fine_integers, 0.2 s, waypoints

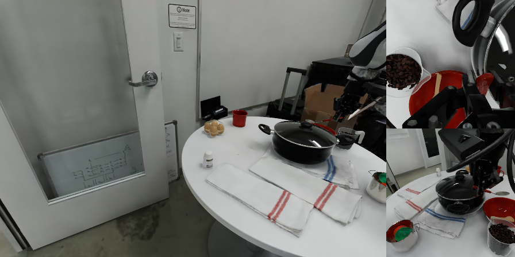R 563 -254 166, 7 21 -98, 45 86 22, 20. Camera 329 714 500, 72 -53 -46, -59 -81 1
56333,-25383,16584,7372,30127,3457,1973

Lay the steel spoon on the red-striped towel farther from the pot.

55753,-20019,21001,6153,30008,3485,0
